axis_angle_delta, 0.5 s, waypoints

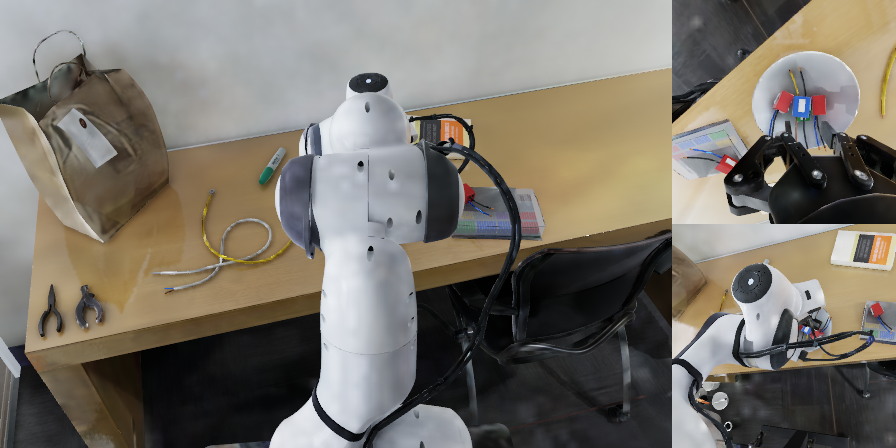R 645 -107 114, 14 -10 -98, 47 88 -3, 49. Camera -342 69 1101, 68 -6 -73, -10 -100 -1

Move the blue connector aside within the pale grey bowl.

position: -0.8 0.6 0.2; rotation: 0.86 -0.25 -0.45 1.5; gripper: 4.8
